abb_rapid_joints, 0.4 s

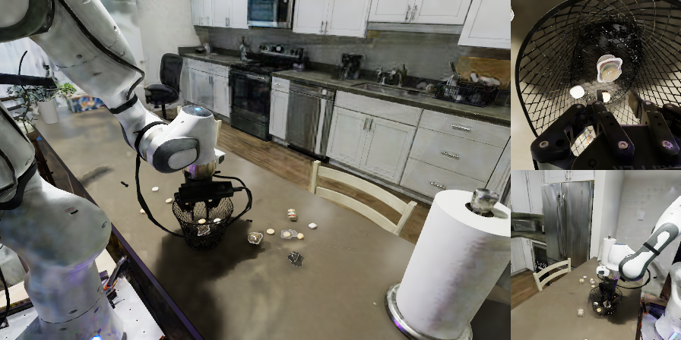R joints 22 -14 -11 -164 12 155 -62, 363 92 62, 6 15 -99, -90 45 1, 39. Camera -11 -507 590, 63 62 -47, 72 -70 4
MoveAbsJ [21.7,-14.4,-10.6,-164.4,12.4,154.6,-62.2], vmax, fine, tool0;
g_MoveTo 39.5;

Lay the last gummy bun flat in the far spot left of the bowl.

MoveAbsJ [24.5,-9.4,-10.6,-161.9,16.0,157.9,-63.3], vmax, fine, tool0;
g_MoveTo 32.1;
